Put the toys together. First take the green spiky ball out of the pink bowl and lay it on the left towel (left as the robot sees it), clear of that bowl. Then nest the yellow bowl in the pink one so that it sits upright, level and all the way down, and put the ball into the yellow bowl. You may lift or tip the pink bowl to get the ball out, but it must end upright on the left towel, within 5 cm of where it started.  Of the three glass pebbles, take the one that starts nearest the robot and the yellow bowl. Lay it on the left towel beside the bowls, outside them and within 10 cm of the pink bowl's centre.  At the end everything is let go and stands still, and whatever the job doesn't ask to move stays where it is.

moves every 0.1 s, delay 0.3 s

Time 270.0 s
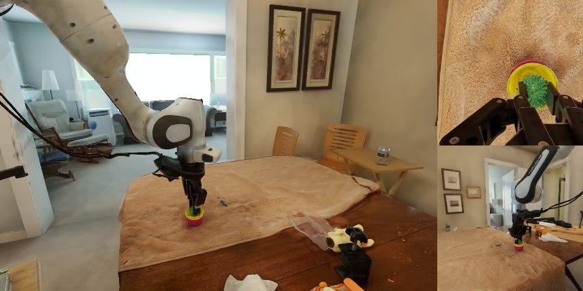C515 R481601400500600500448500586027e416462335

R499499499500500500513
hold
hold
hold
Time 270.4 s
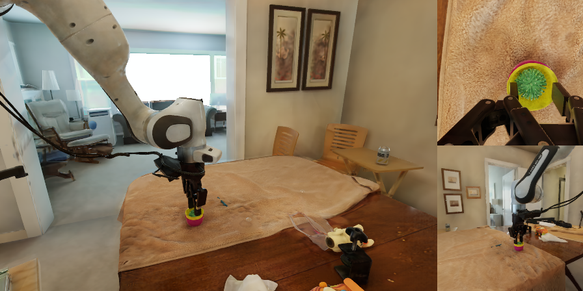C515 R481601400500600500449500586046e416462335

hold
hold
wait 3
R500495500
R501491500
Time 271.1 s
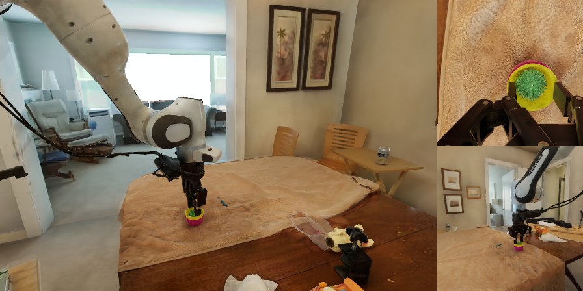C515 R481601400500600500449500586048e416461334

R508480501
R514471501
R529475502
R542482503
R551492503
R555501504
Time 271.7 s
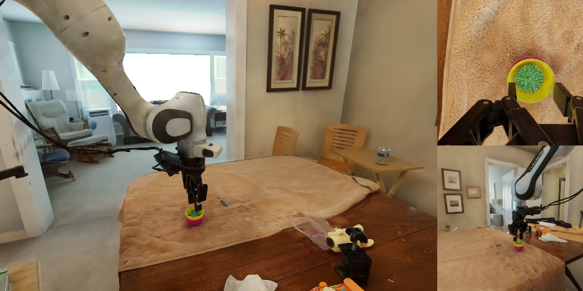C515 R482596400500600501449499586048e415460333

R558508507
R558512510
R545513511
R545515512
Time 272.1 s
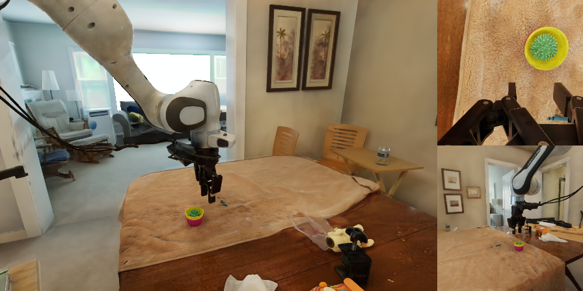C515 R494590399501600501449499586048e418461332

R545515512
R546515512
R541514510
R536517509
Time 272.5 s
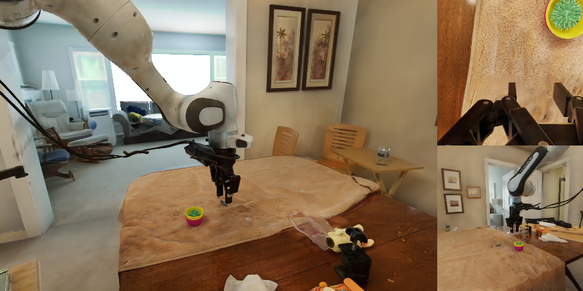C515 R508591400501600501449500586048e425467337

R530519508
R526520508
R523519508
R520517507
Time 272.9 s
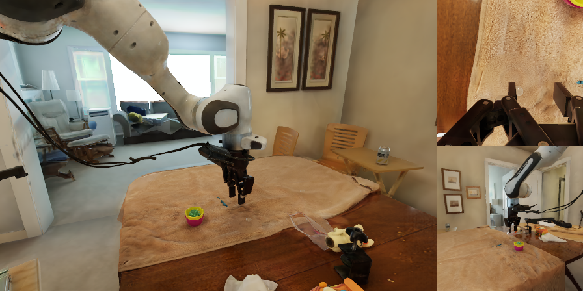C515 R516593401501600500449500586048e429471340

R518515507
R516515506
R515515506
R514515505
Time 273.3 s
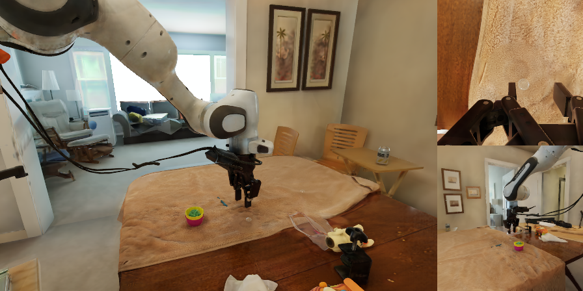C515 R521596402501600500449501586048e433475342

R512514505
R510512505
R508510505
R507509505
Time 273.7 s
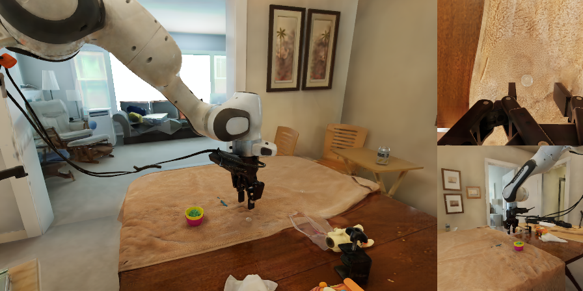C515 R523598402501600500449501586048e434477343

R506508504
R506508504
R505507504
R504506503
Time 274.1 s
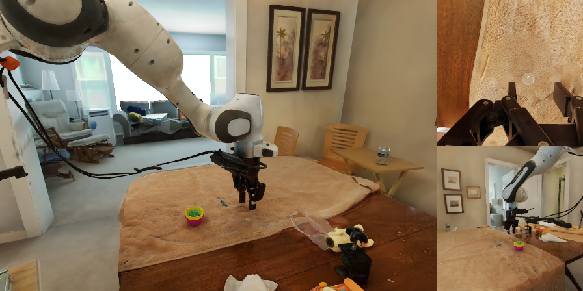C515 R524599403501600500449501586048e435479343

R502503503
hold
hold
R499498500
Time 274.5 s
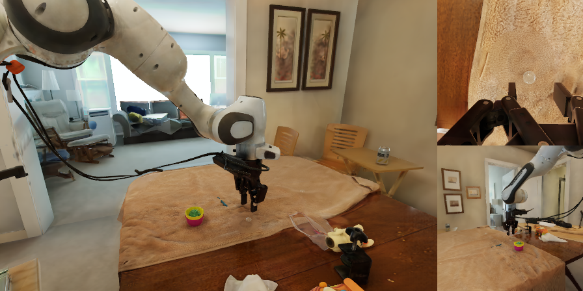C515 R525601403500600500449500586048e437480344

R499498499
R498499498
R498499498
R498499498
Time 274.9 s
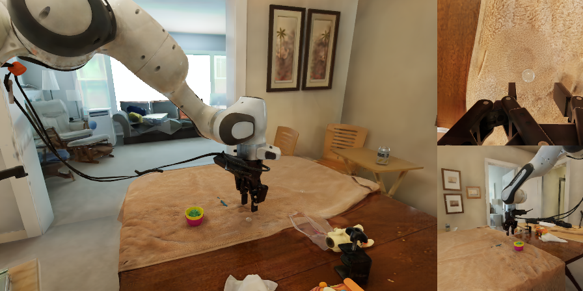C515 R526601404500600500449500586048e437481344

R498499498
R498499498
R498499499
R498503499
R498506499
R498515499
R499524500
R501527501
R504528502
R506525503
R506520504
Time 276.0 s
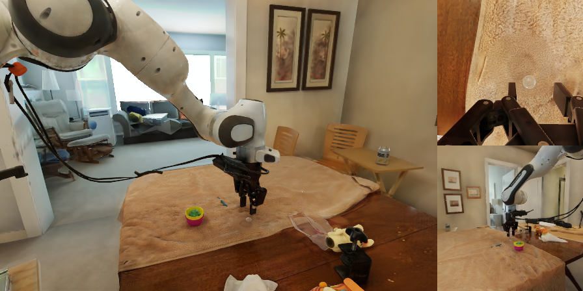C515 R524604403498600499449500586048e438482344

R507516505
R507514505
R507510505
R507508505
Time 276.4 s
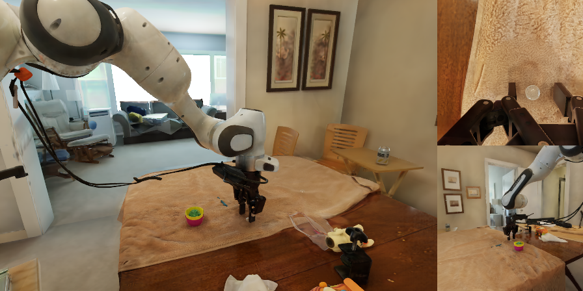C515 R524610402498600499449500586048e439484346

R507506505
R507505505
R507505505
R506505504
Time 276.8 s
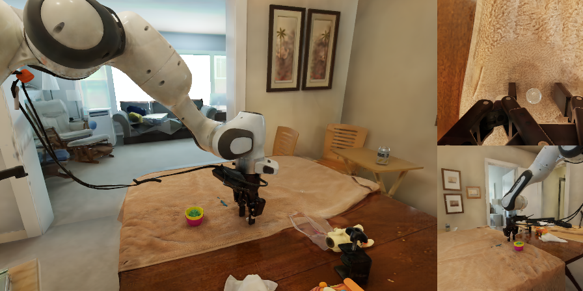C515 R524611402498600499449500586048e439485346

R504504503501499499460
R503502503500499500460
R502500502500500500460
R501501500500500500465
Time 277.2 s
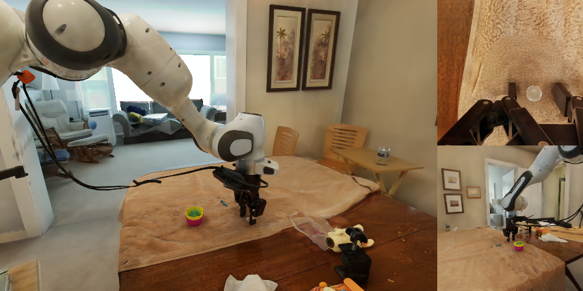C515 R525613403500600500449500586045e440486346

R500501499499500501476
R499501498499500501483
R499501498499500501483
R499501498499500501483
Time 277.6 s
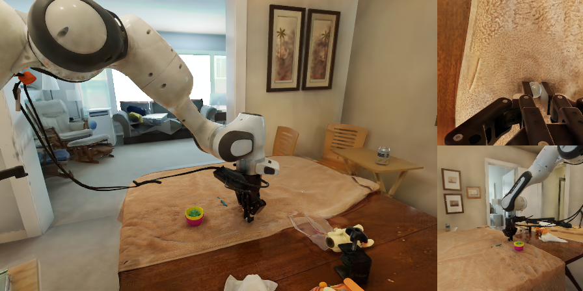C515 R526612404500600501448500586018e440486347

R499501498
R499501498
R499501498
R499501498
R499498498
R499495498
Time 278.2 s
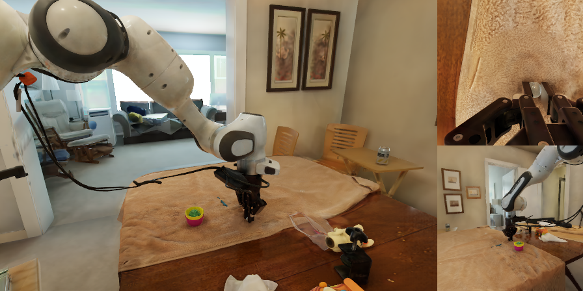C515 R526612404500600500448500586018e440487347

R499487498
R499478499
R499470500
R499463500
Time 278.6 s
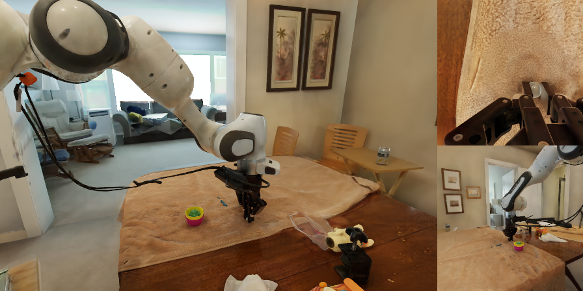C515 R526612404499600500448500586018e440487346

R499467499
R498474498
R498482497
R497487497
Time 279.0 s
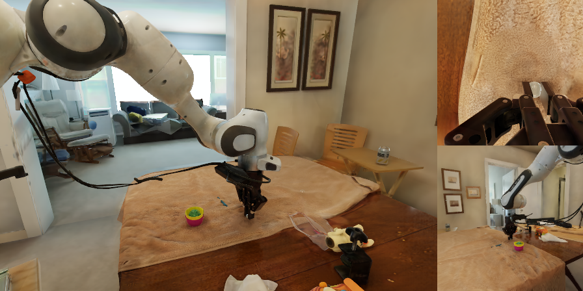C515 R526608404498600500448499586018e440486346

R497489497
R498489497
R497489497
R497491496
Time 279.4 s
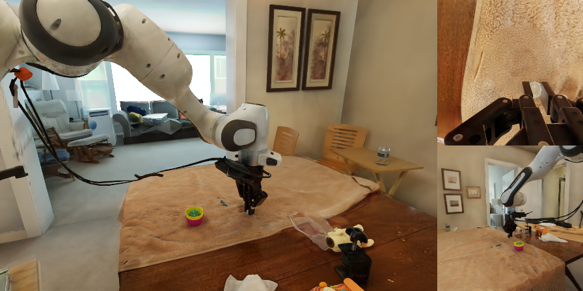C515 R526605404498600500448499586018e439484345

R496495497
R496498498
R498501499
R500502500
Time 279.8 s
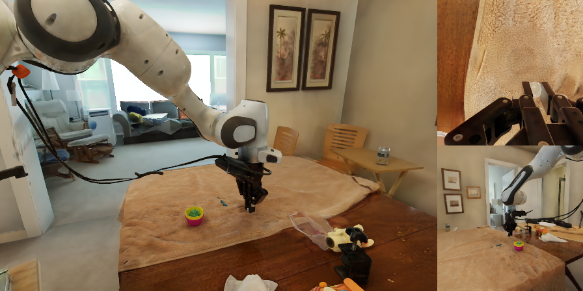C515 R526603404499600500448499586018e438483345

R501502501
R502501501
R503501502
R503501502
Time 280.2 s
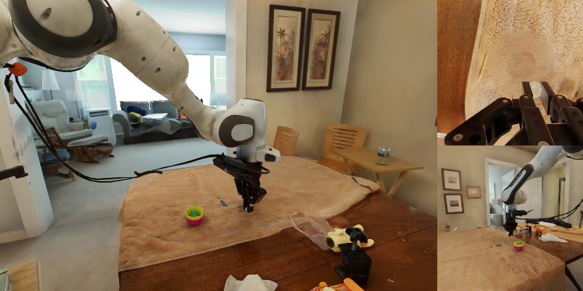C515 R525602403499600500448500585018e438482344

R502501502
R502501502
R502501502
R502501502
R498501502
R494500501
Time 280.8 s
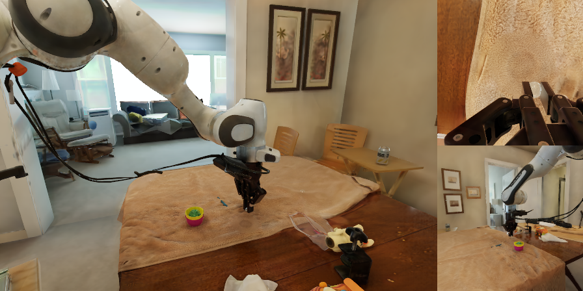C515 R525602403499600499448500586018e437482344

R481500501
R469498499
R457496497
R449493496
R450491494
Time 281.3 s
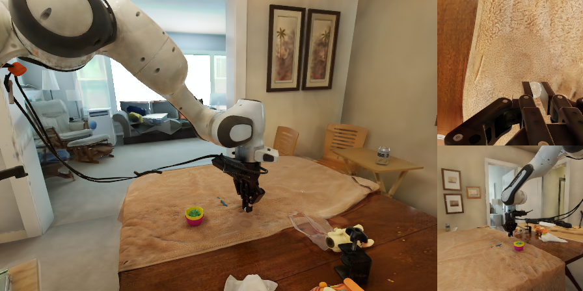C515 R523603404499600500448500586018e436480345

R451495492
R452500491
R461511490
R469519491
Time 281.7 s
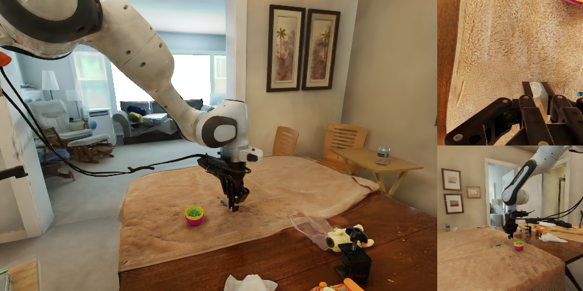C515 R511603405499600499448500585018e431476344

R481520493
R489519495
R495515498
R498514500
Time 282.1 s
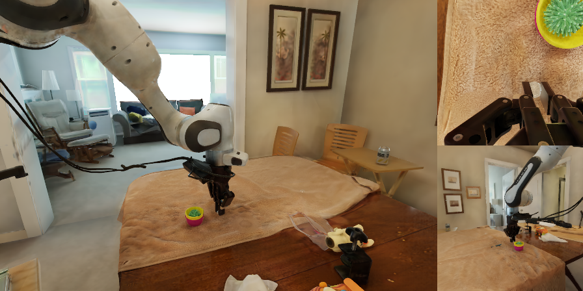C515 R501606404500600499448500585018e427472343

R499511501
R499508502
R498505502
R498504503
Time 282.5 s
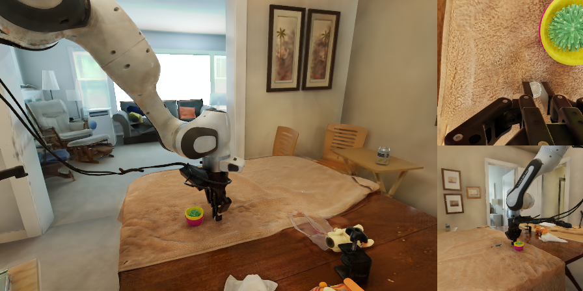C515 R499610403500600499448501585018e427473344

R499503502
R499502502
R500501501501501500519
R500501500501501500519
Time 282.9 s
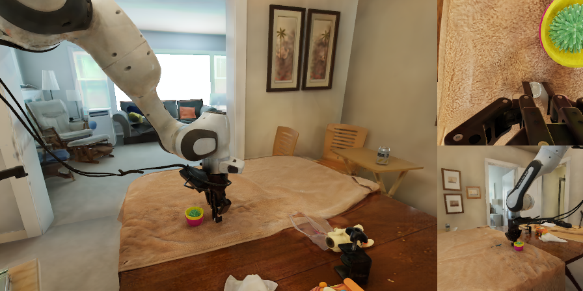C515 R499611403500600499448501585018e427473344

R500500500501501500519
R500500500501500500510
hold
hold
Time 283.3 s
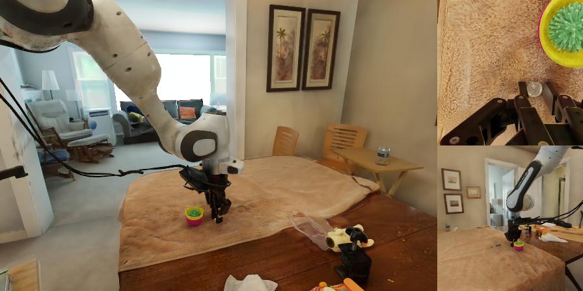C515 R499612403500600500448501586031e428473344

hold
hold
hold
hold
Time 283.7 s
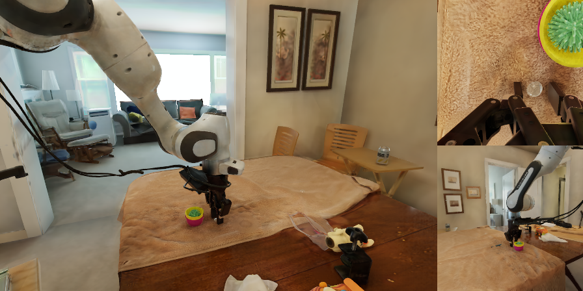C515 R499612403500600500449500586037e427473344

hold
R499494499
R499489499
R499473499
R499458499
R498440497
R496428495
R496431493
R496438491497499501500
R497460491496500500500
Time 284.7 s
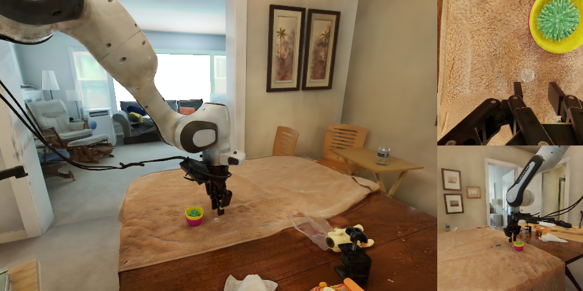C515 R500602405501600503449498586037e425469341

R497479491496500500500
R498493492495500500500
R498499493495500500500
R498500493495500500500
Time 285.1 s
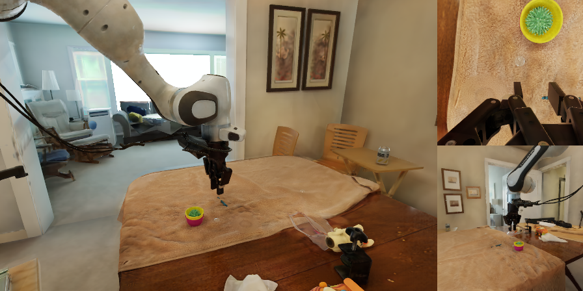C515 R499585405500600504448496585037e420463334

R499500494495500500500
R500499496496501500500
R501498498
R502498500
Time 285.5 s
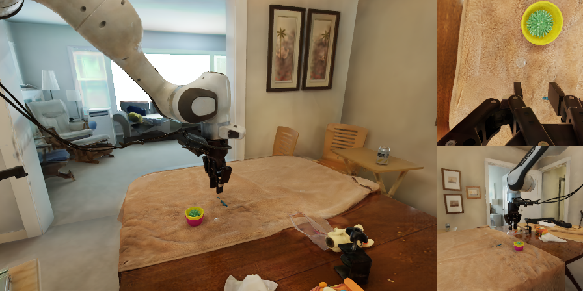C515 R499585404500600502448498585037e419462334

R502498501
R502499501
hold
hold
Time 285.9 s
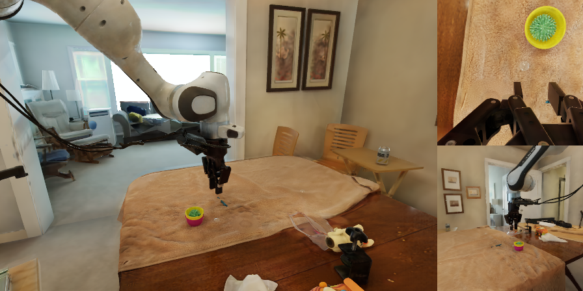C515 R499584403500600500448500586037e419462334

hold
hold
hold
hold
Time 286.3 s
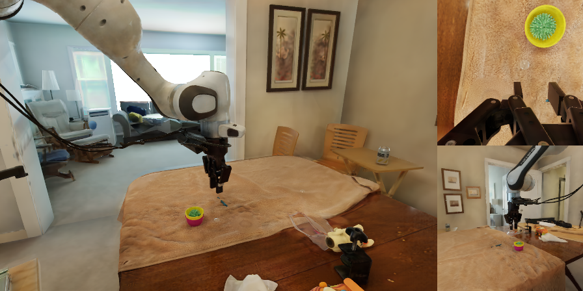C515 R499584403500600500449500586037e419462334

hold
hold
hold
hold
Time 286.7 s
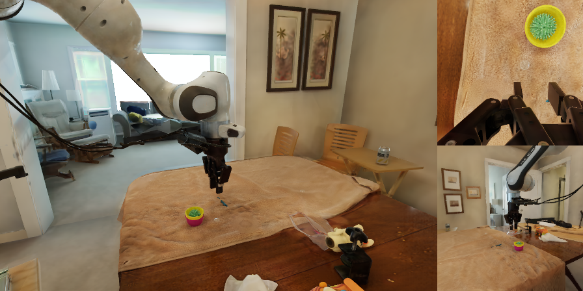C515 R499584403500600500449500586037e419462334

hold
hold
hold
hold
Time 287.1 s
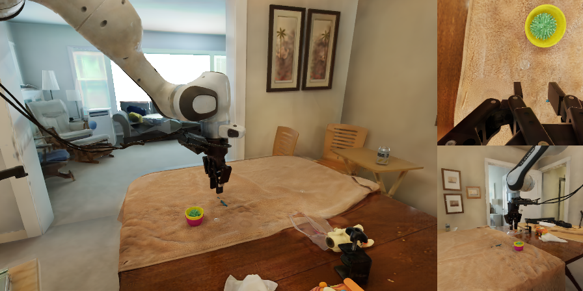C515 R499584403500600500448500586037e419463334

hold
hold
hold
hold
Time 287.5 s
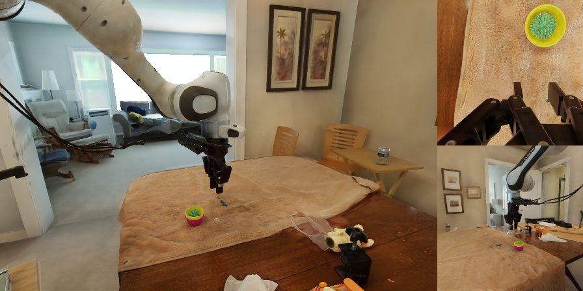C515 R499584403500600500448500586037e419463334

done
